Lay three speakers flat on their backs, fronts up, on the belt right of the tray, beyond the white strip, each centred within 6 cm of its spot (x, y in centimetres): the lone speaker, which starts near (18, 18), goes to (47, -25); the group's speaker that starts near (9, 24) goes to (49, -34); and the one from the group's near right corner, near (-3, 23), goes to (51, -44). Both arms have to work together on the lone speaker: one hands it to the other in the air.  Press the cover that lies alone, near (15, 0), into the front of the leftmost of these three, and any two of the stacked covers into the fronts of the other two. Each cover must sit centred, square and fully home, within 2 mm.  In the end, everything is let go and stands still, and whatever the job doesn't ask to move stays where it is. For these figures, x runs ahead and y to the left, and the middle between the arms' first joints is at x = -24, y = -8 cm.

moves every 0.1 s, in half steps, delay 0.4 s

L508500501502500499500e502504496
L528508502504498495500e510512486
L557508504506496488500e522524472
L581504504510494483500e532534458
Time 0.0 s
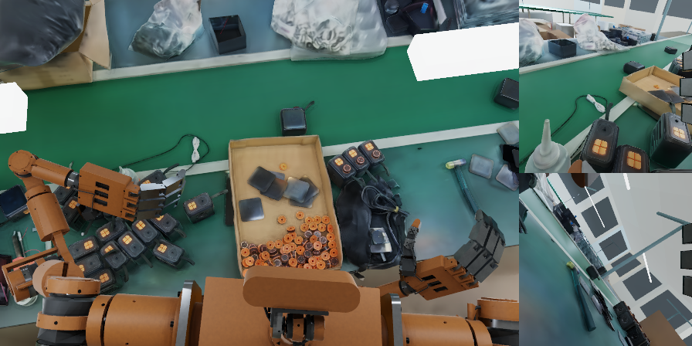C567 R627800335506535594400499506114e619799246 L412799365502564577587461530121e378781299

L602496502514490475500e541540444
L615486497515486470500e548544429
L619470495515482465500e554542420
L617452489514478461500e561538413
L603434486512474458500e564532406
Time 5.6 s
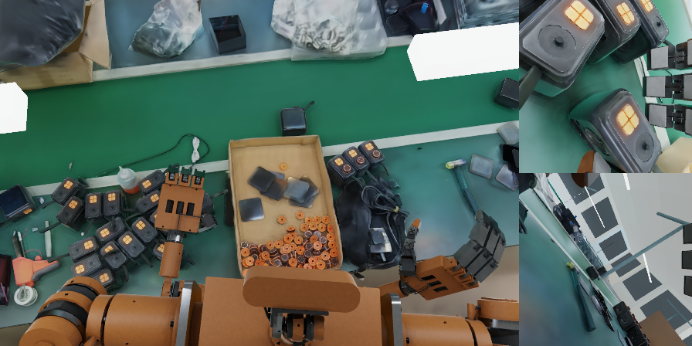C567 R627800335506535594400499506114e619799246 L455823355496600496434501575073e448774217

L498500501500500500485
L500500503500500500496
L500500503500500500495
L500496503
L498494501
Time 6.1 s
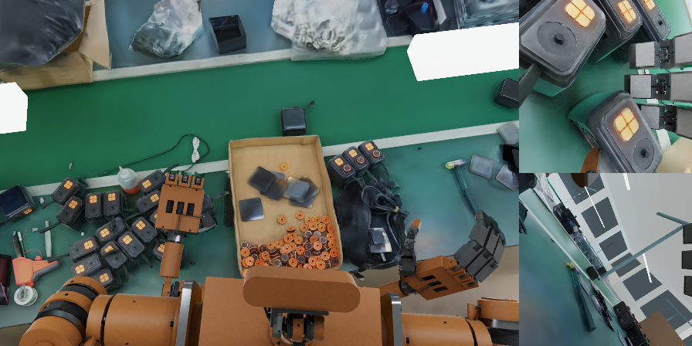C567 R627800335506535594400499506114e619799246 L455823355496600496434501575045e448774217

L498484501
L500474503
L501482502
L498488501
L498486501
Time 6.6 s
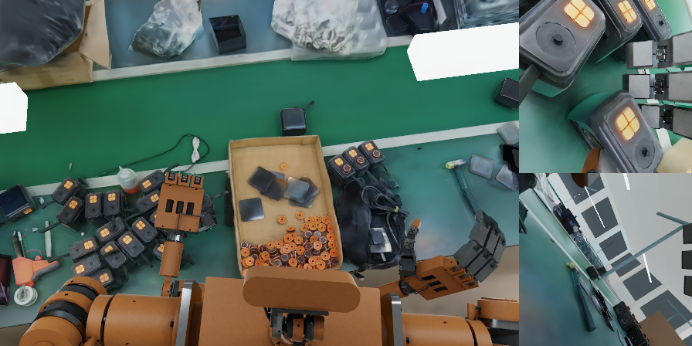C567 R627800335506535594400499506114e619799246 L454823355496600495433501574040e448775217

L500490500
hold
hold
hold
hold
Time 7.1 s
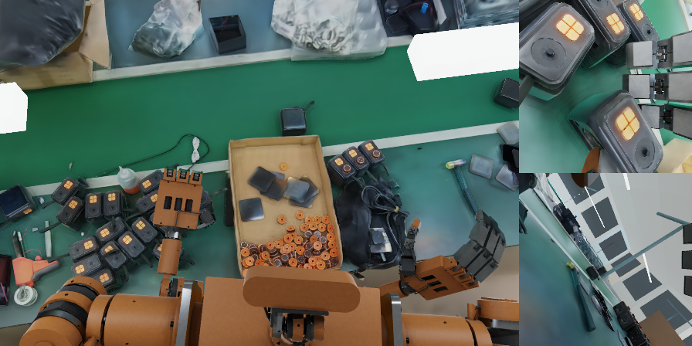C567 R627800335506535594400499506114e619799246 L454818356496600496433501574040e447775217

L506468525513502505500e508504511
L520404567538506512500e521514534
L524390569541506513500e521514537
L513444532521502505500e511508519
L503488508
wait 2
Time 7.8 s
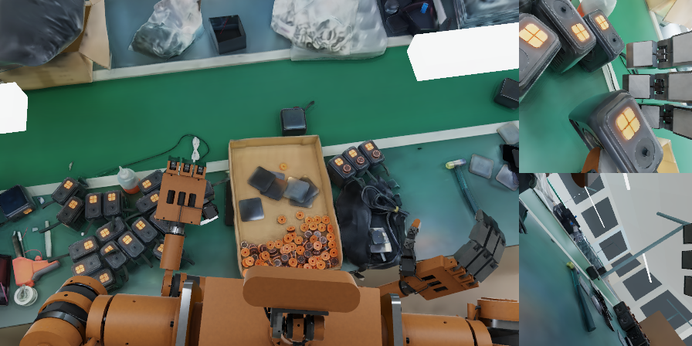C567 R627800335506535594400499506114e619799246 L456806363491599512436485575040e449776219

hold
hold
L508500504e498504504
L528498515500506497500e496512515
L554498528503514490500e491524533
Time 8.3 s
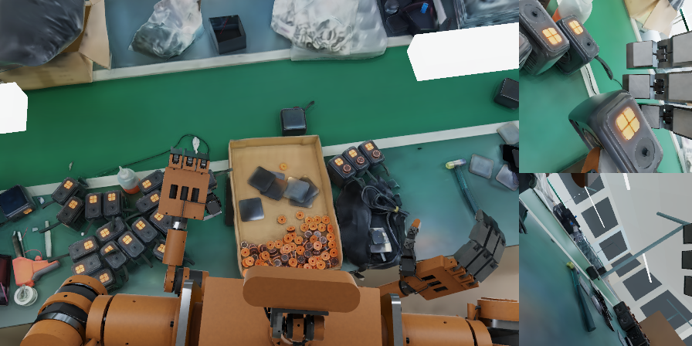C567 R627800335506535594400499506114e619799246 L458802366490598518436480575040e450777223

L575496540504520488500e487534548
L599490550502526486500e483542566
L613486557504530488500e480546583
L621484561504534488500e479544598
L624482562503536490500e478540611
L621480564503536493500e474534623
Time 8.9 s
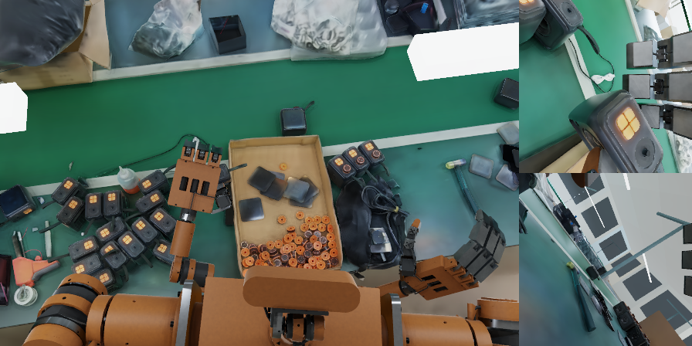C567 R627800335506535594400499506114e619799246 L471802373499598519444484581040e448782230

L610484562498534497500e473522629
L598480566498532501500e472510637
L580486566497528507500e472498637
L562482571497524510500e473484639
L539486573496520512500e473474629
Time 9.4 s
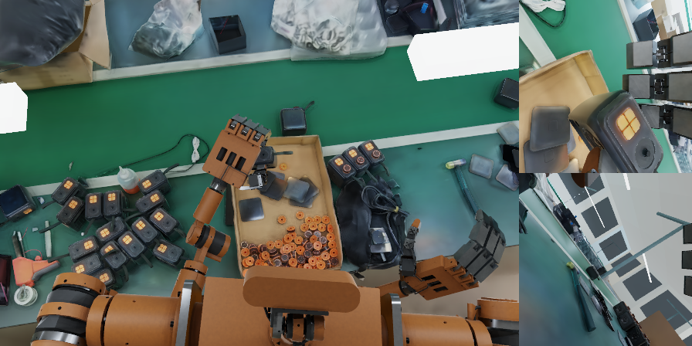C567 R627800335506535594400499506114e619799246 L503798388516597517471488595040e442792258

L522482577496514512500e473464622
L506478579496510512500e476456612
L496474574496506512500e479454598
L486474571496502512500e480454583
L484476560497500510500e484458565
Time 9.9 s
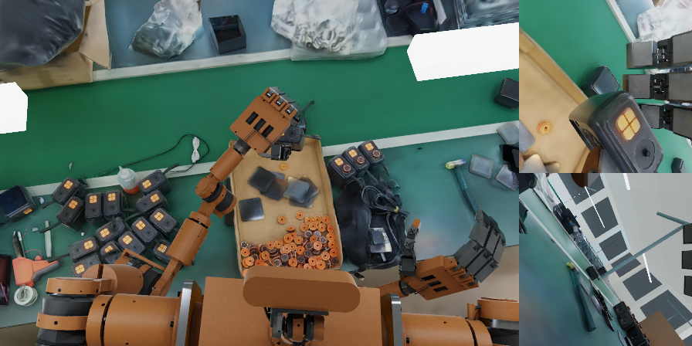C567 R627800335506535594400499506114e619799246 L521794406513599509495492600040e435789292

L485480545500498507500e488468545
L488486525e493482525
L497494510e497492510
hold
hold
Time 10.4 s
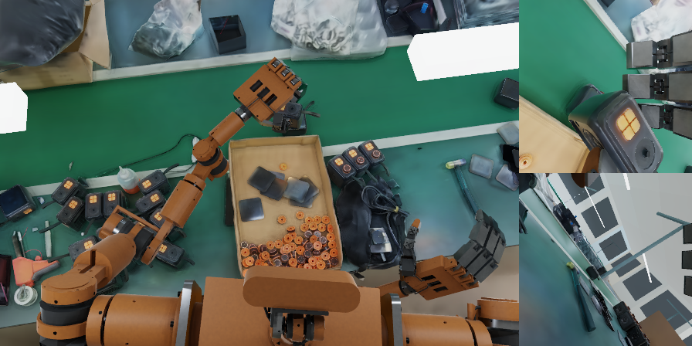C567 R627800335506535594400499506114e619799246 L520789423505600505499496600040e430779313

hold
hold
R497500502e500500500
R490502510494498499500e500500497
R481504521489494498500e501500494
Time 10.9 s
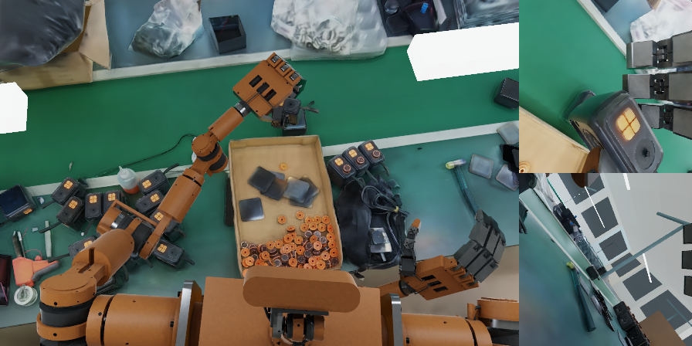C567 R627800335506535594400499506114e619798246 L519788425504600505498495600040e429777316

R470506531486490498500e501500492
R459506536482490495500e500500493
R445506541477488492500e500498490
R435504543475484488500e501498487
R425504543475482486500e500498486
R413502539475482481500e498498487
R405498535473482475500e501498484
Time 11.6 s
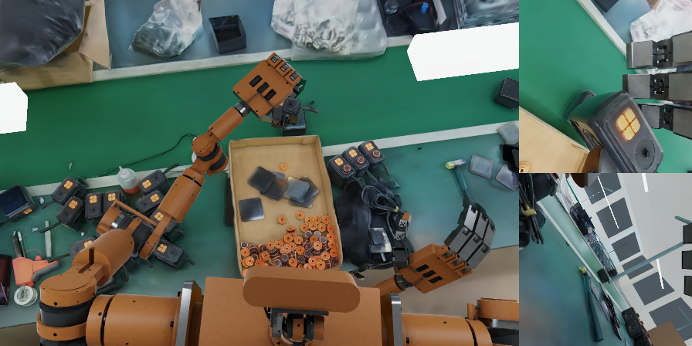C567 R620802343501547588400503500114e619798244 L519788425504600505498495600040e429777316

R399494530472482471500e503498483
R396490522475482468500e502496482
R392484513479480463500e502496482
R392478503480482458500e502496479
R393472494485484454500e502496479
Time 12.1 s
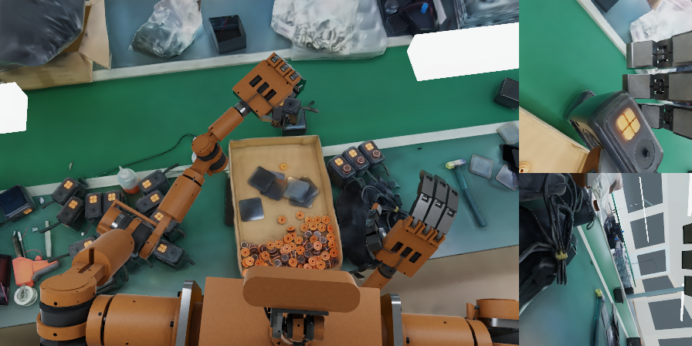C567 R598802353500568574403518483114e619798240 L519788425504600505498495600040e429777316

R398466486490484451500e501496480
R406462481493486449500e502494479
R412458476496486449500e503494480
R419454471500488448500e502494482
R428450467506490449500e502496482
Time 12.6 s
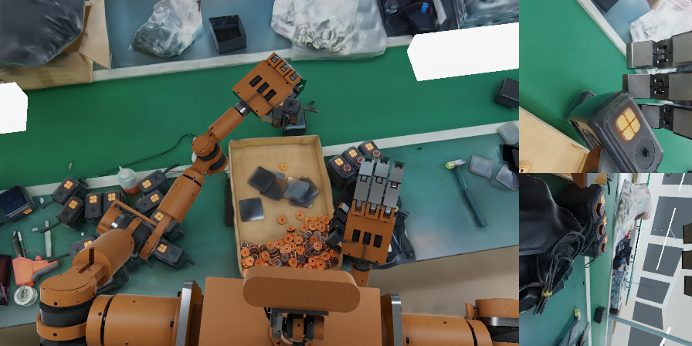C567 R570797355518577561420548464114e620797236 L519788425504600505498495600040e429777316

R438450468508492453500e500496483
R445450467509494454500e501496484
R453452467511494456500e501496484
R458454468513496459500e500496486
R465458471514498464500e499496488
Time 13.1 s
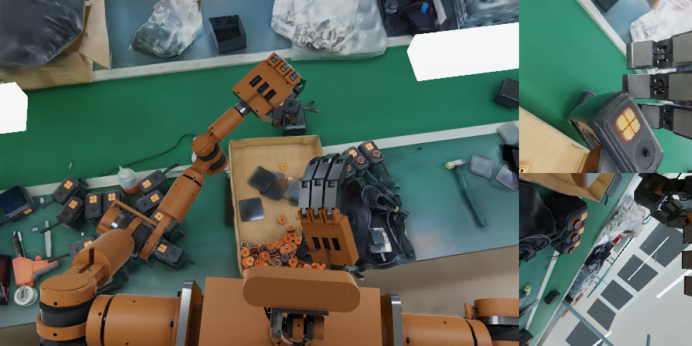C567 R549784348546561564455579458114e620796231 L519788425504600505498495600040e429777316

R472462473513496469500e500496490
R477468477510496473500e501496492
R483474483509500479500e500498493
R488482486507500485500e499498496
R494490492503498490500e500498497
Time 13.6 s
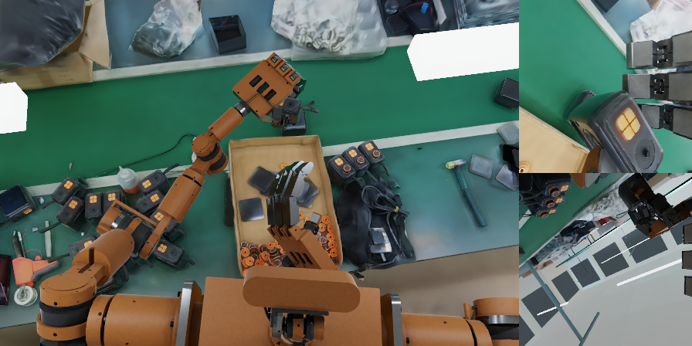C567 R538772340562532571490594466114e620795227 L519788425504600505498495600040e429777316

R498496497e502500499
hold
hold
hold
hold
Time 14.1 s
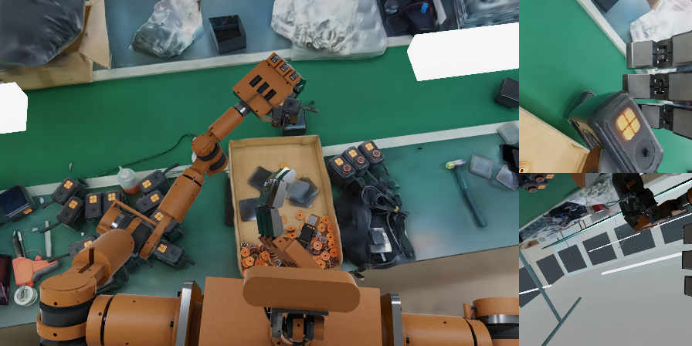C567 R534767336565518574505596473114e620794225 L519788425504600505498495600040e429777316

R499504506e497502502
R495514518498502494500e494504512
R491528536499502484500e492510527
R485544552497500478500e492514540
R485552569497500471500e489516554
R484558582493500466500e487516565
R485562594494498463500e485514576
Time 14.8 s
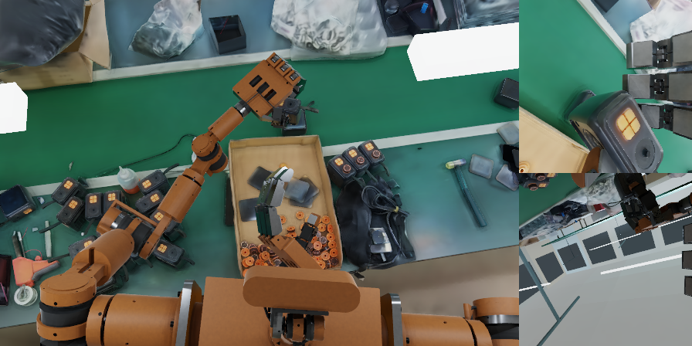C567 R534769339566515573509596472114e620795228 L519788425504600505498495600040e429777316

R484564599491496462500e485512586
R487560607491496460500e481508591
R491546609496494456500e480502597
R489542606492490461500e481496599
R487534597492488464500e482490596
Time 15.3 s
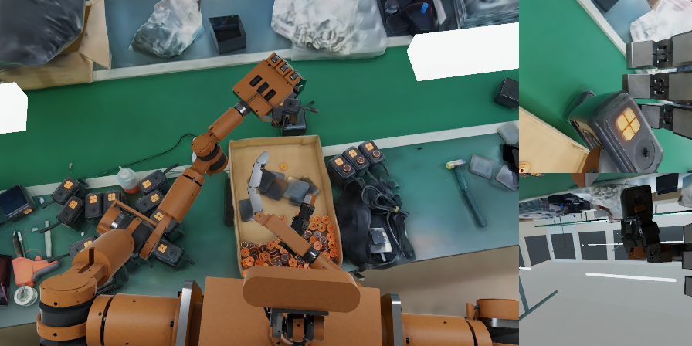C567 R530784359568500574536587467114e617798244 L519788425504600505498495600040e429777316

R486526588490486465500e482484596
R485514579490482468500e482478593
R482504569492480471500e482474589
R481494557493480476500e483470580
R481488545493480480500e485470572
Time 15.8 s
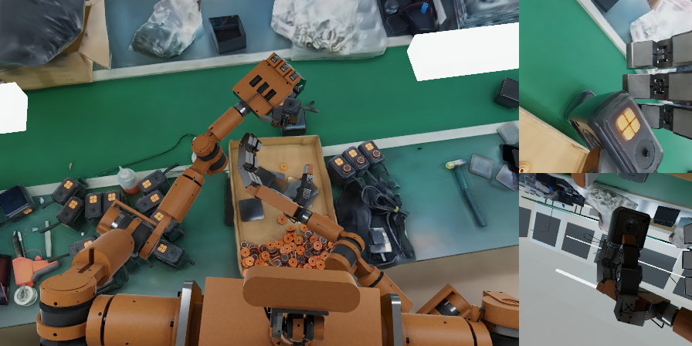C567 R527796386558481579568565466114e612797268 L519788425504600505498495600040e429777316

R478482535493480483500e486468566
R480480524495482486500e487470555
R483480517498484490500e491476543
R488484511497488492500e493482532
R495492506498492497500e495488518
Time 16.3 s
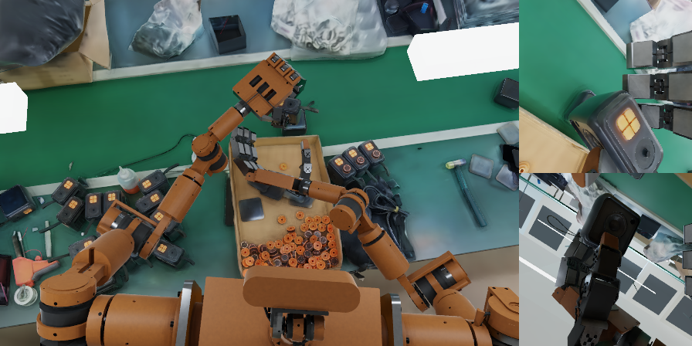C567 R523796402537475589586544477114e608791289 L519788425504600505498495600040e429777316

R497496502e499496506
hold
hold
hold
hold
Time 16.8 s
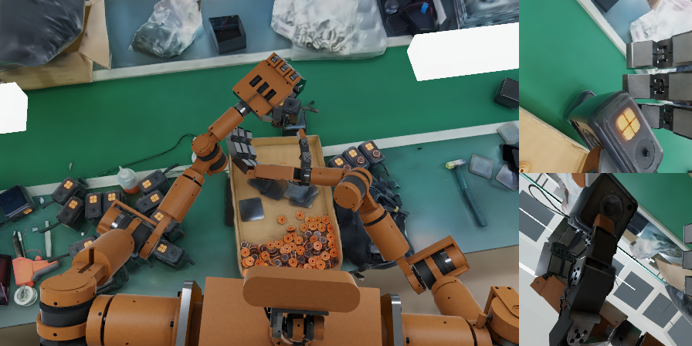C567 R520793406525475594592538485114e606786299 L519788425504600505498495600040e429777316

R503498508
R507498517499500498500
R511496522500498497492
R510494525500496497492
R511494526
R508498514
R506498515499498498500
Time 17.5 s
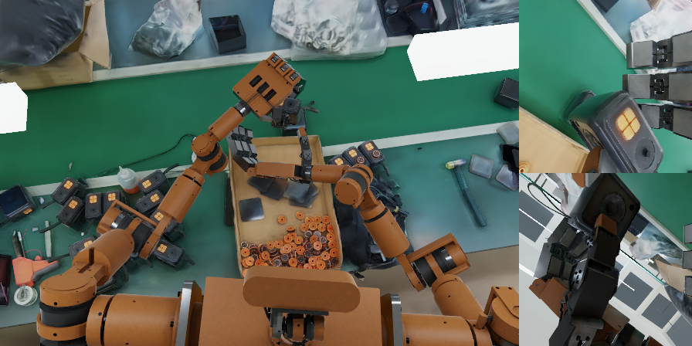C567 R520792408524475594592537486109e606784301 L519788425504600505498495600040e429777316

R508496521
R510494525
R507496524
R507498527499500498500
R505498521
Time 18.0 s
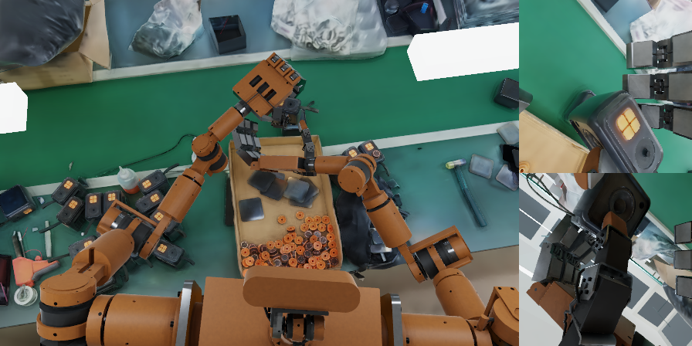C567 R522791413522475594593536488107e606781305 L519788425504600505498495600040e429777316

R504498519500500500495
R505498521500500500495
R503498515500500500485
R497498507500500500483
R497500502500500500486
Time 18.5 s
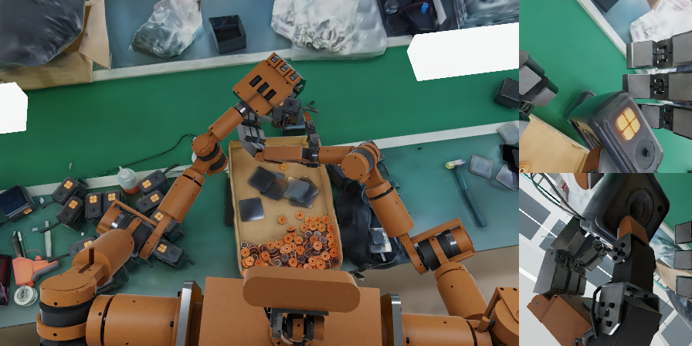C567 R525791420522476595593534488103e607777310 L519788425504600505498495600040e429777316

R497500502500498500482
hold
hold
Re491502494 L500500500500500500511
Re489502495 L500500500500500500511
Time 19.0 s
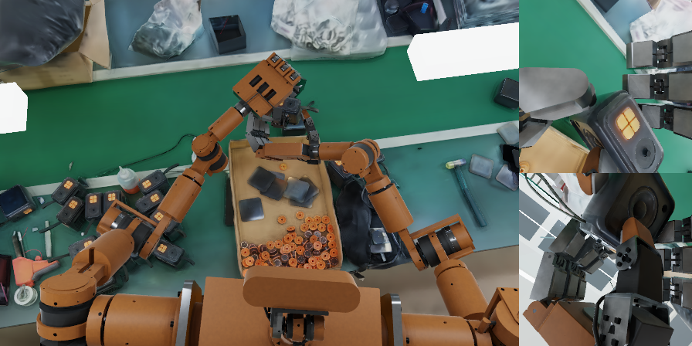C567 R525791422521476595593534487067e606776311 L519788425504600505498495600040e429777316

hold
hold
hold
L500500500500500500523
L500498500500500500523
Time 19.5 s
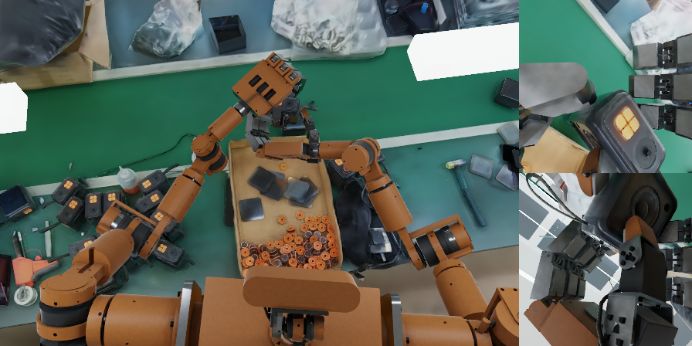C567 R525791422521476595593534488067e605775312 L519788425503600505498495600049e429777316

L497486500500500500513
L497476500500500500506
L497482500
L496482501
L497480500
L496480501
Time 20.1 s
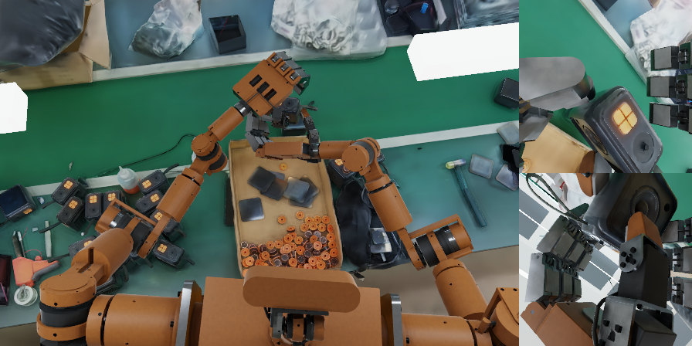C567 R525791422521476595593534488067e605775312 L519786424504600504499496600078e428776317

L496482501
L498484501
L498486501
L497488500
L497488500
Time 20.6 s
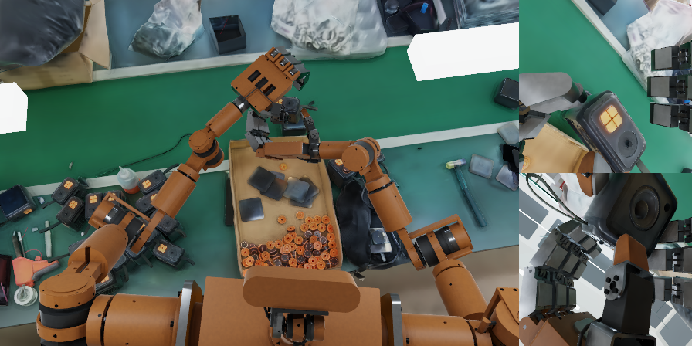C567 R525791422521476595593534488067e605775312 L518781424504600504499496600078e424775319

L498488501
L498490501
L498492501
L498492501
L497492500
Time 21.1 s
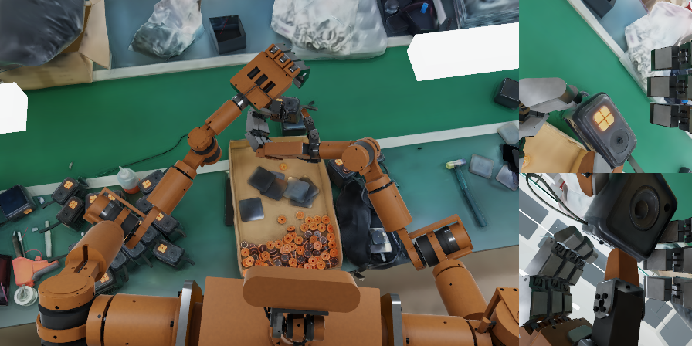C567 R525791422521476595593534488067e605775312 L518778424504600504499496600078e421773322

L497494500
L498494501
L500494500
L500494500
L500496500
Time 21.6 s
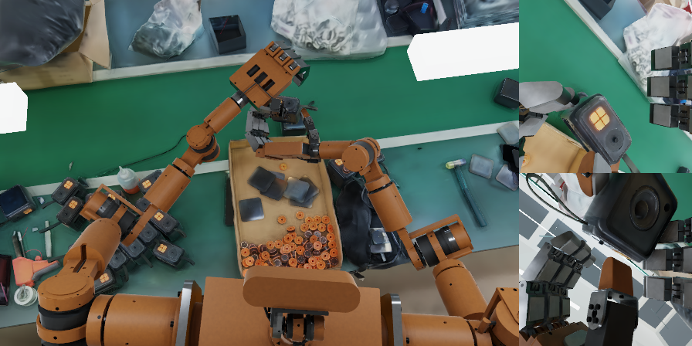C567 R525791422521476595593534488067e605775312 L518776424504600504499496600078e419771323

L498496501
L500496500
Re491502494 L500496500
Re491502494 L500496500
L498494501
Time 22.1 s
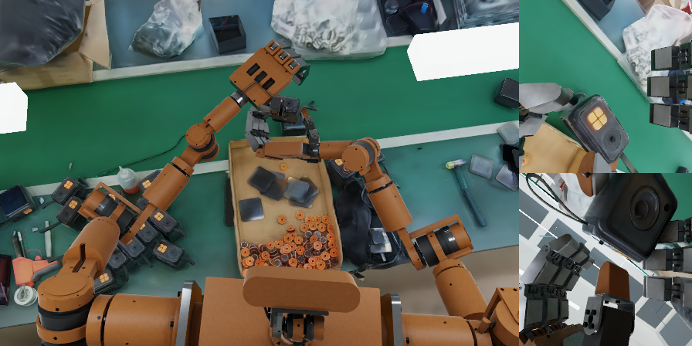C567 R525791422521476595593534488067e605775312 L518775424504600504499496600078e418771324

L497494500
L497494500
L498496501
hold
hold
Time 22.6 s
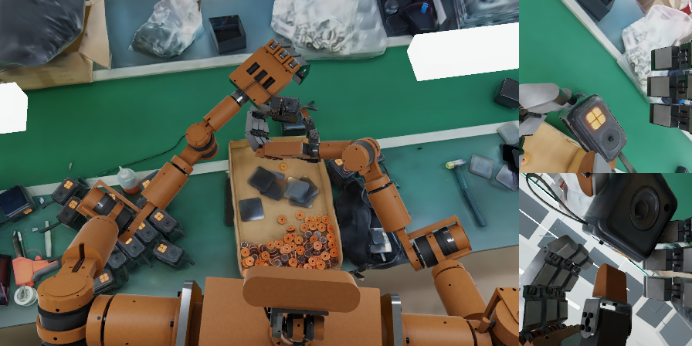C567 R524790422521476595593534488067e604776311 L517773424504600504499496600078e417770325

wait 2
L502498496500502500500e498498501
L506494488499504496500e500504497
L509488479499508491500e505516487
L513480469500512486500e511524478
L508474463502514482500e515532470
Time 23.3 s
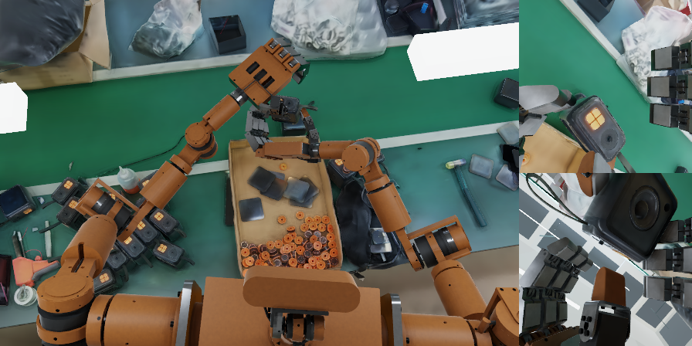C567 R524790422521476595593534489067e603776311 L517773424504600504499496600078e416770325

L502468454501514477500e517538461
L489464454504514475500e518542453
L475462454508512473500e521544446
L453462455510510473500e522546438
L435468453514506475500e523544432
